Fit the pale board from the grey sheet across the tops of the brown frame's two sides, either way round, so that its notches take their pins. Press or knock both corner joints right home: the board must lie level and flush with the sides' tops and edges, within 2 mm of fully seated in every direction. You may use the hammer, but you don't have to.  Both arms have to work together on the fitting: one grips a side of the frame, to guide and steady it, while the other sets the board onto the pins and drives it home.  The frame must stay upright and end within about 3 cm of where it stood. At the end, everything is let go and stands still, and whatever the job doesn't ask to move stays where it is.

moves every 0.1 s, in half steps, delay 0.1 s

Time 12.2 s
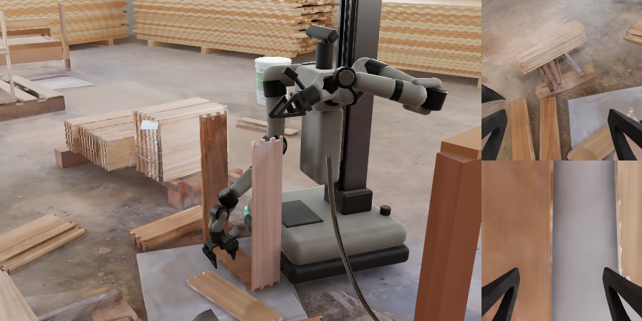C519 R483759697519598495417514446065e532663753 L523604642414541470480526594090e646594666

R478522503492488521477
R471530504493486525493
R462514499494488523500
R459502496494490521500
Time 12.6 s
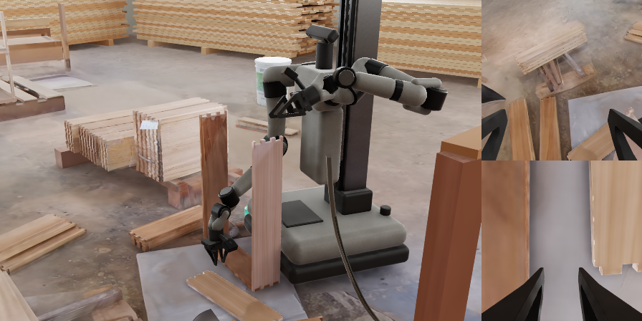C519 R478761696506599491419499441031e532664755 L523604642414541470480526594090e646594666

R468500499496492516500
R480500501500492511500
R486502503501494509500
R487502502499494508500
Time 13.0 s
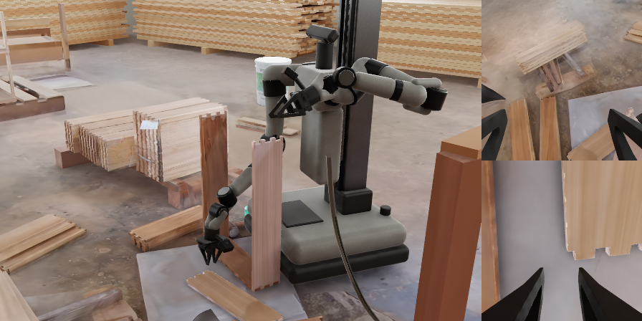C519 R471760696495599489423489438031e530663755 L523604642414541470480526594090e646594666

R489502500499496508500
R491502501501494509500
R489502500502494507500
R496504501
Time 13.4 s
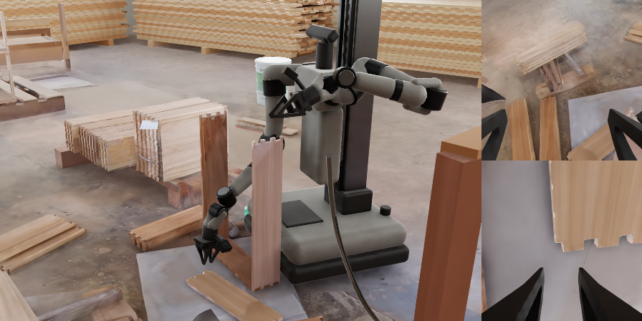C519 R468760696489599488425484436031e529663755 L523604642414541470480526594090e646594666

hold
R503500497
R505502498
R505502498
R503500497
hold
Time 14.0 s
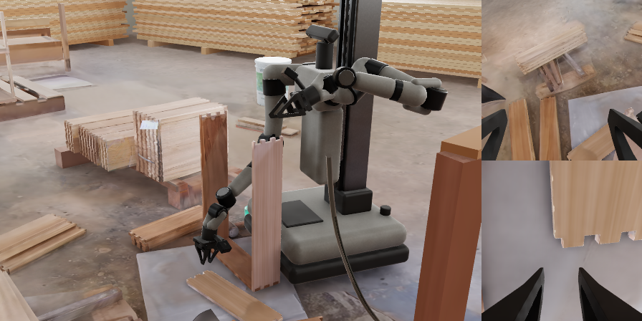C519 R467760697488599489426484435031e529662755 L523604642414541470480526594090e646594666

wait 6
R497496480492500510500
R491492461484500520500
R489490454480502525500
R496492452479502522500
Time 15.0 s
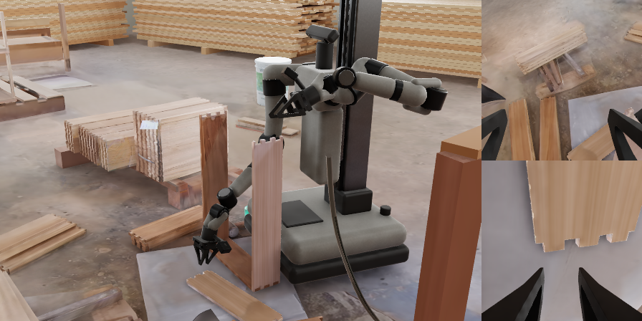C519 R465759692479596482429472436031e529662754 L523604642414541470480526594090e646594666

R498494452482502521500
R496492454482502521500
R502506477489502513500
R511522506
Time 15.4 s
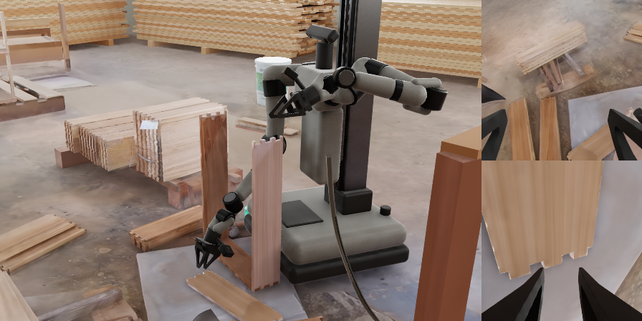C519 R464757682465588469435453440031e531662751 L523604642414541470480526594090e646594666

R508528520
R505524517
R508518513
R502504507
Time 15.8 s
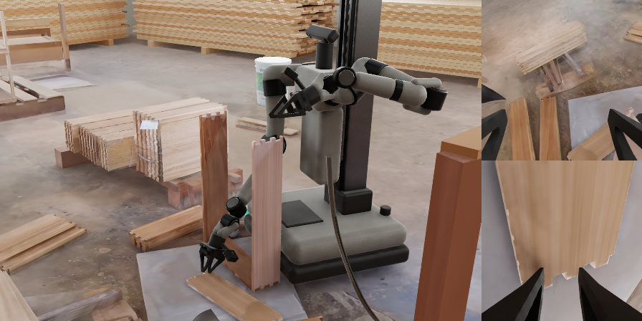C519 R467763685465589470434454441031e531662749 L523604642414541470480526594090e646594666

R507510515
R511516521
R524524528
R527524531
